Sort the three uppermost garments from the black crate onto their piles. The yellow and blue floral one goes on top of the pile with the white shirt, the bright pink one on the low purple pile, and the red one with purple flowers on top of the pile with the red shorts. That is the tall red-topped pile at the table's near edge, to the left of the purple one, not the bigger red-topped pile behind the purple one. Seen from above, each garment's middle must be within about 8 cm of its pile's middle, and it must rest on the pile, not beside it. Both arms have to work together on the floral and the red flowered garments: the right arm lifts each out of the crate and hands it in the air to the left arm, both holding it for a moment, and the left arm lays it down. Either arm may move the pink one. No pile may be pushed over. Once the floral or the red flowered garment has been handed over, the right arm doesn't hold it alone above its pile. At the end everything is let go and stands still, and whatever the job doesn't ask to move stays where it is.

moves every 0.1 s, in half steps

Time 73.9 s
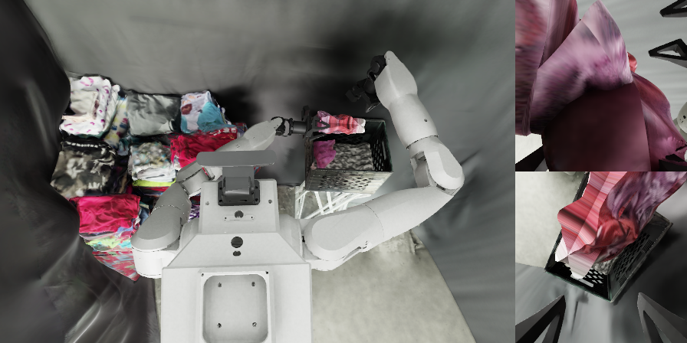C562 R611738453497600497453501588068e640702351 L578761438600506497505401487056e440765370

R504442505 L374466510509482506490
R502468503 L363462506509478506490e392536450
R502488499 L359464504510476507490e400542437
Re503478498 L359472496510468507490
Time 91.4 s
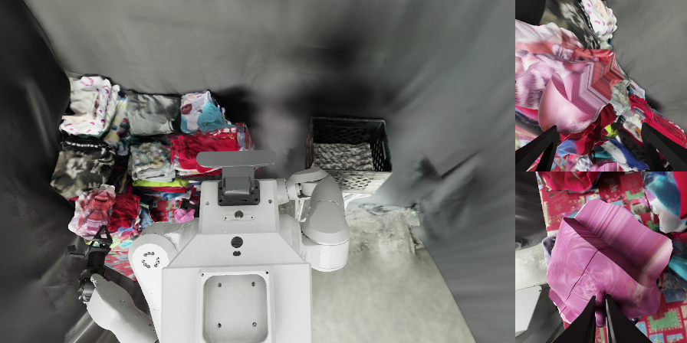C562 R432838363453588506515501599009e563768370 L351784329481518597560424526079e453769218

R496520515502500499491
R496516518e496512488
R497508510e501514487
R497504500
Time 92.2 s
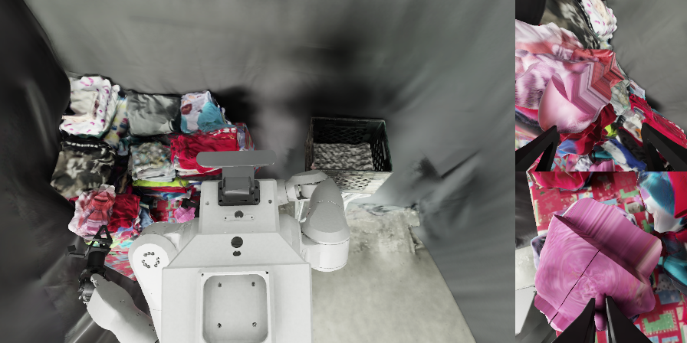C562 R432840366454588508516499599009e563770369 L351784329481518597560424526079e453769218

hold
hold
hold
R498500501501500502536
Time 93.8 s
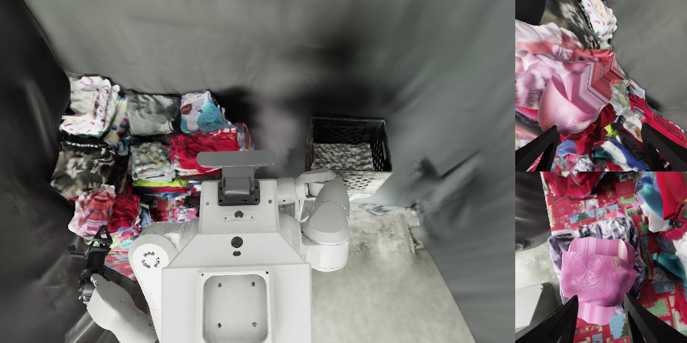C562 R437828364451587507515501599043e571767369 L351784329481518597560424526079e453769218

R562420517503508510500
R556436519501508509500
R538456515502506506500
R526470508502504506500
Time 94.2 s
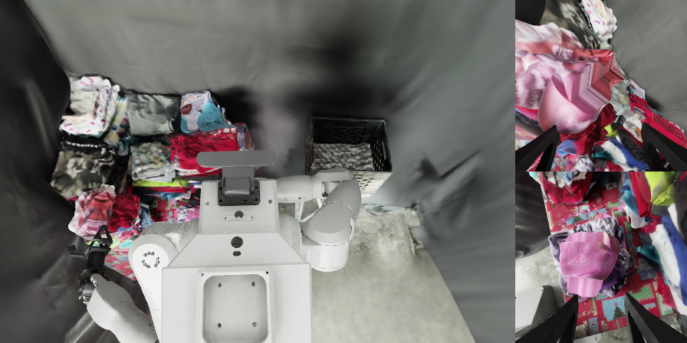C562 R448814367446584511520500598043e585763368 L351784329481518597560424526079e453769218

R511484505e517478513
R503492500e503482515
R500494507
R498498504
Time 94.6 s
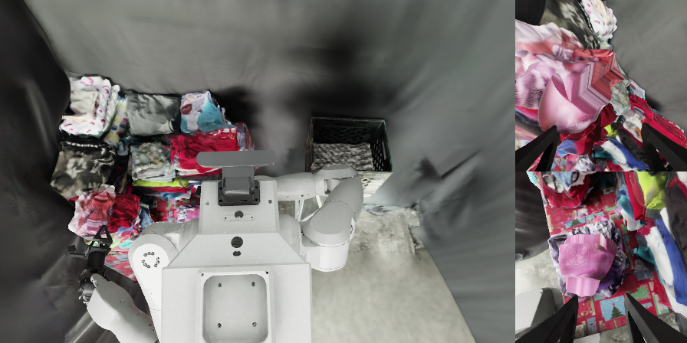C562 R449812369445583512521500598043e587760370 L351784329481518597560424526079e453769218

R499500498
hold
L501500492
L503498483
L505496469
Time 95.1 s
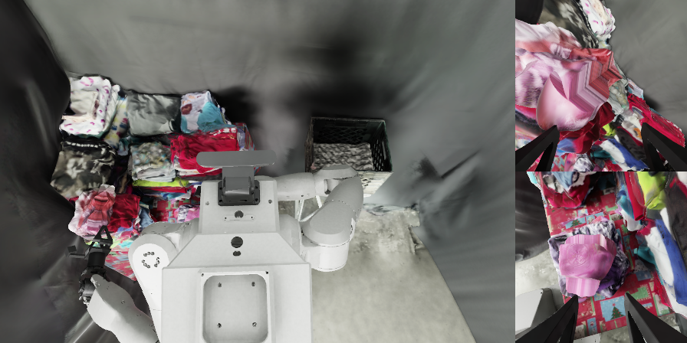C562 R449812368445582512521500598043e587760370 L352783328482517597560424525079e454768217

L504494458
L504494458e527488493
L504496465e527494500
L505498476
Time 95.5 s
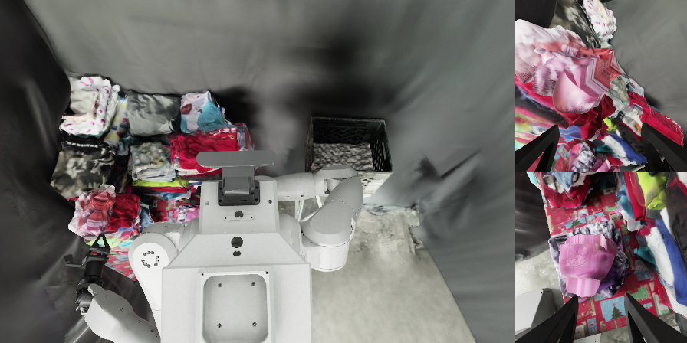C562 R449812368445582512521500598043e587760370 L352782321481518597561425526079e457766215

L506500488
L502500493
hold
hold
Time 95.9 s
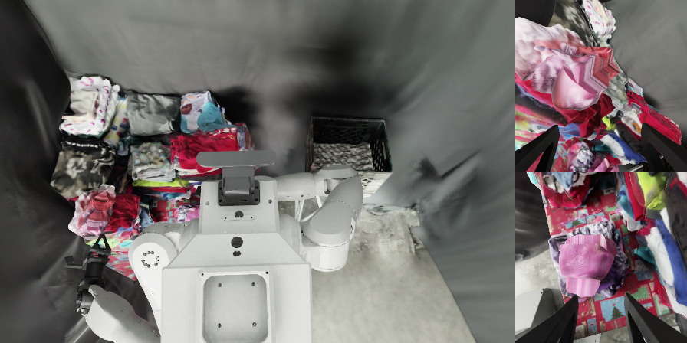C562 R449812368445582512521500598043e587760370 L353782320481517597560424525079e459765215

hold
hold
hold
hold
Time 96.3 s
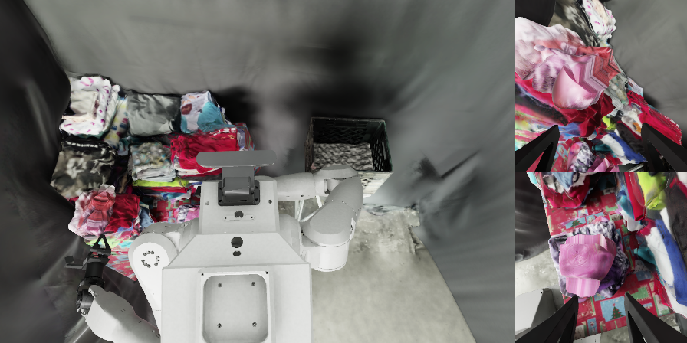C562 R449812368445582512521500598043e587760370 L353782320481518597560424525079e459765215

hold
hold
hold
hold
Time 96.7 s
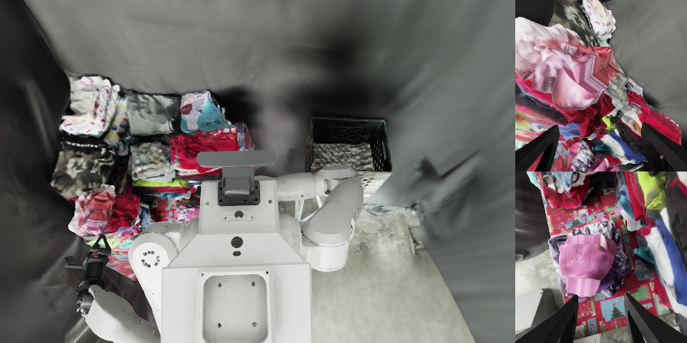C562 R449812368445582512521500598043e587760370 L353782320481518597560424525079e459765215

hold
hold
hold
hold
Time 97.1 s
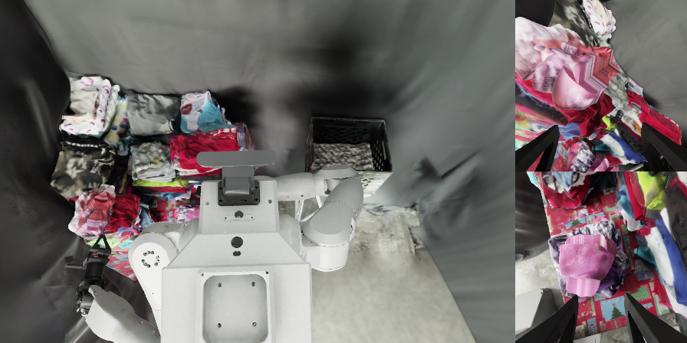C562 R449812368445582512521500598043e587760370 L353782320481518597560424525079e459765215

done
